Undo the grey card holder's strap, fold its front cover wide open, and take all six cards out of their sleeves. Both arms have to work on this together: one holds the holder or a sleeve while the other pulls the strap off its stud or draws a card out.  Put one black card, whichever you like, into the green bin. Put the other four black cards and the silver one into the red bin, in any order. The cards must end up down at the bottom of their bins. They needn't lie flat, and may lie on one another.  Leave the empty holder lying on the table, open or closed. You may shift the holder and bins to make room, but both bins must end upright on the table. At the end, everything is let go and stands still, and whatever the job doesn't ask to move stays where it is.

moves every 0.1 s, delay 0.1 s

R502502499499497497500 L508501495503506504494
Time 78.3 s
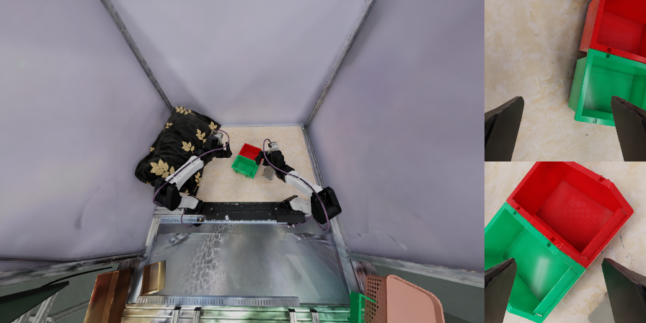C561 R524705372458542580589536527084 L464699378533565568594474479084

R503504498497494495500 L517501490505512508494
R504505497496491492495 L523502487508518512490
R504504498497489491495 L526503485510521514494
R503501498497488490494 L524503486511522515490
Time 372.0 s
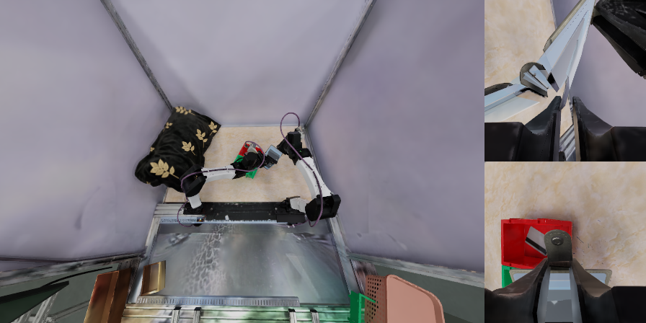C561 R553684380496562578580549465020 L539691359575525561546413479011

L498496501515508495495
L498499501512506496495
L499501501508504498495
L500504501505502500500
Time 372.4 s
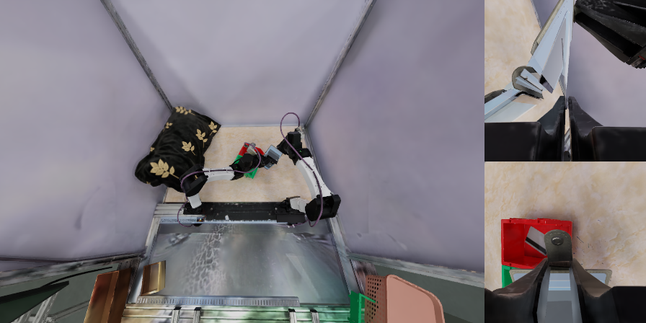C561 R553684380496562578580549465020 L539689359580513559539414467002

L499507502503501501500
L499509502
L498510499
L497511497
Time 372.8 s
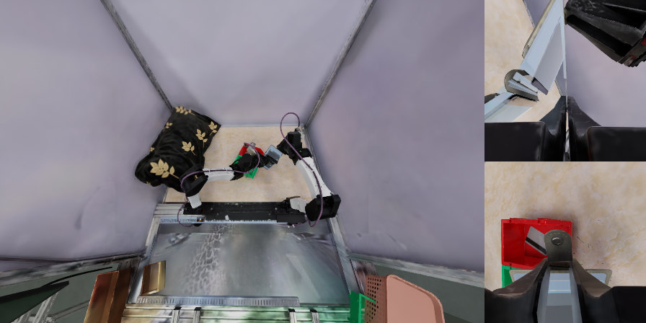C561 R553684380496562578580549465020 L539688359580511558537414465001

L496511495501501502500
L495511493
L494509490501501502500
L493506487502501501500
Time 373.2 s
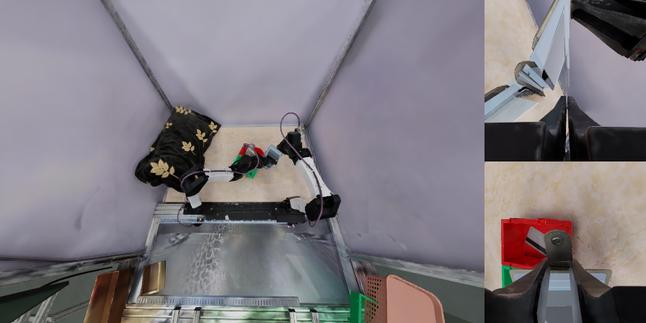C561 R553684380496562578580549465020 L537691358581511558538415464001

L491503485
L491503484502501501500
L493501484
L496499488
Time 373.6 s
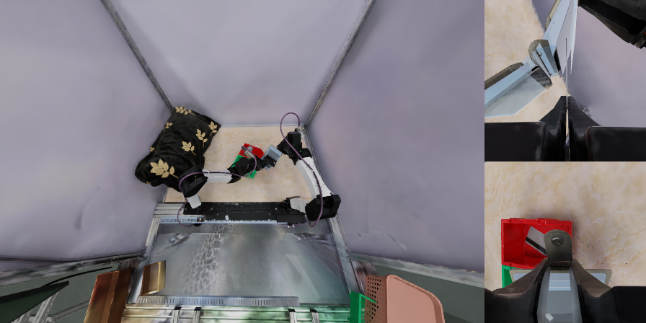C561 R553684380496562578580549465020 L534692354581511557538415462001

L496499490502500500500
L496500490
L495500489
L495500489502500500500
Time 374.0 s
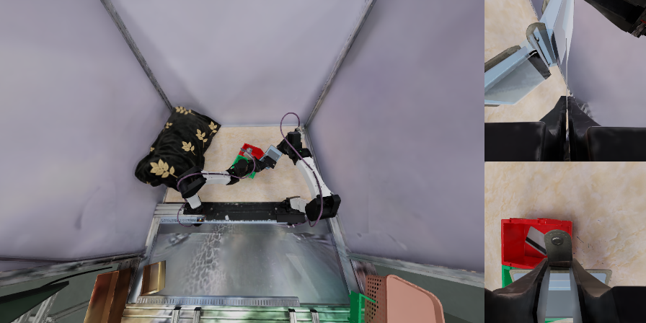C561 R553684380496562578580549465020 L533693351582510556537415461001

L495499491
L496500493
L498500496
L499500497
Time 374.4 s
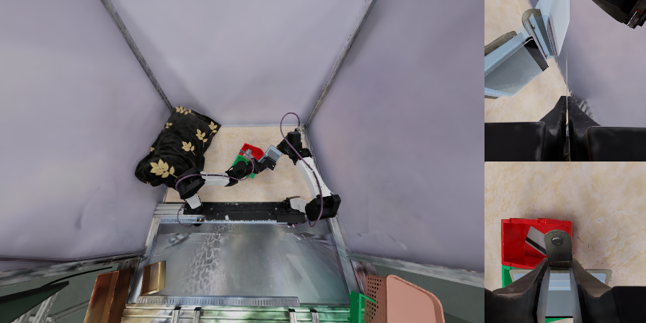C561 R553684380496562578580549465020 L533692349583509556536416460001

L499501498
L499501498
L499501498
L499501498
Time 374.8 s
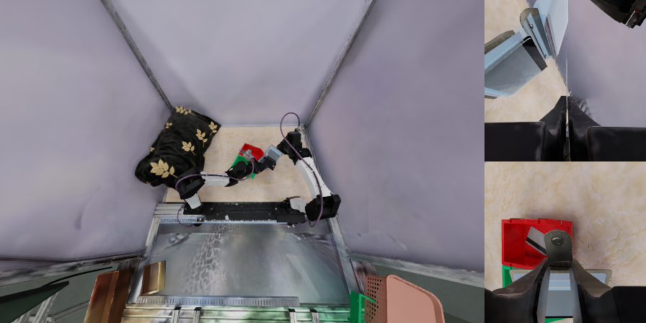C561 R553684380496562578580549465020 L533692349582508556536416460001

L498502499
L499503500
L499505500
L500505500
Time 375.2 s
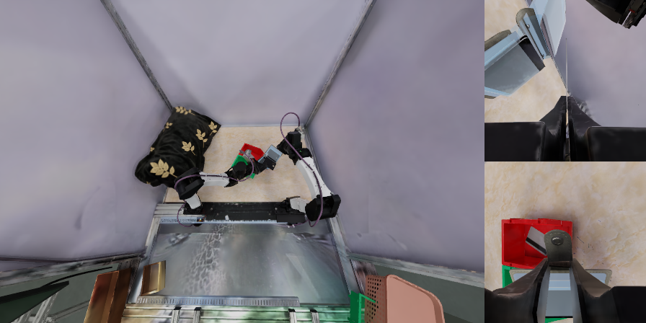C561 R553684380496562578580549465020 L532691349582508557536416459001

L500505499
L500504499
L485503501501503505500
L471500503503505509500
L458497504504507512500
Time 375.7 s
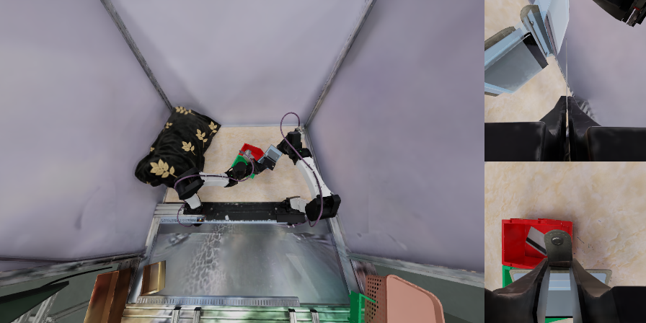C561 R553684380496562578580549465020 L530693348582511556539418459001

L465493506504507509500
L465497504504509511500
L465507501503511514500
L459513501502512518500
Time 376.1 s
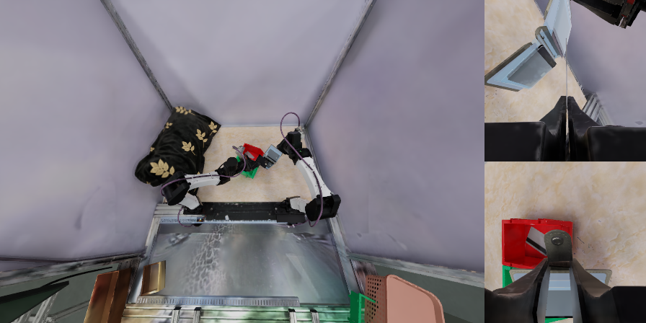C561 R553684380496562578580549465020 L518688351584514553543423452001

L457511508504514520500
L460510511505517522500
L472515520506519525500
L484515527506520525500
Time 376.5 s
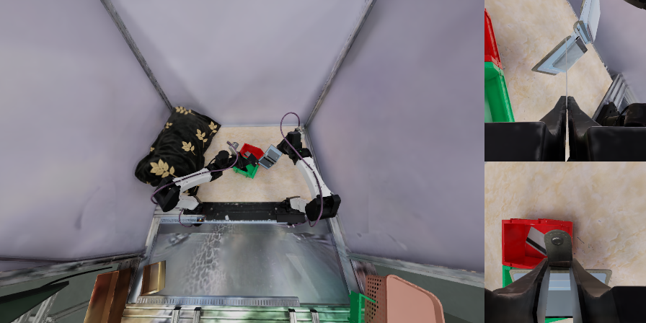C561 R553684380496562578580549465020 L503689357583528548553435445001

L497518531506521525500
L502527534505520525500
L501526523502516520500
L500524524503516519500
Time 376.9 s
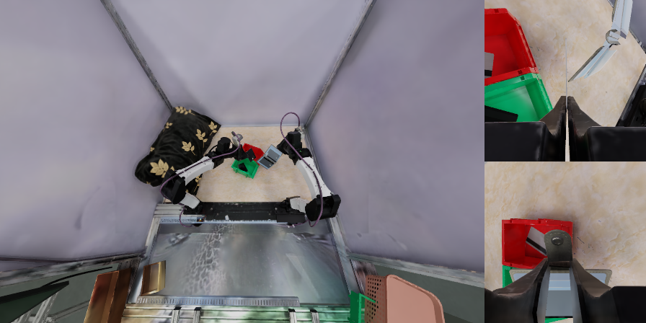C561 R553684380496562578580549465020 L503693369582543538556452432001

L499520528504516519500
L501513527504513515500
L500518531503513516500
L498522530502513519500
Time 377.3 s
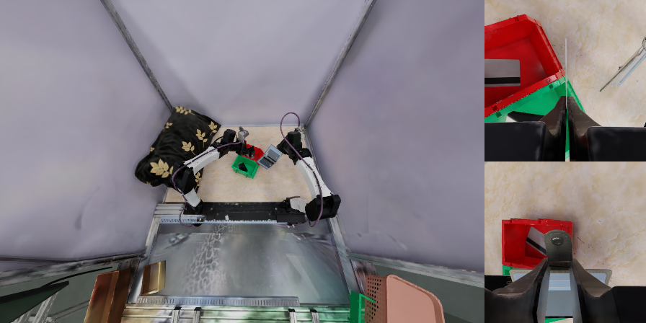C561 R553684380496562578580549465020 L504696377578554532555466424001

L499517527502511515500
L498521530502512517500
L493526530502512519500
L495520527502509515500
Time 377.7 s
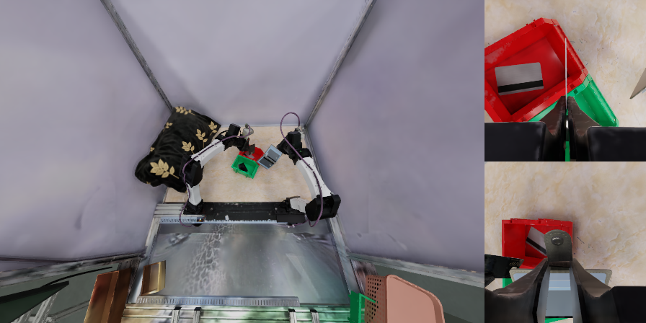C561 R553684380496562578580549465020 L506699387572564526549478416001

L493531524501507514500
L490540517499506514500
L493546516499505510500
L494549513499503507500
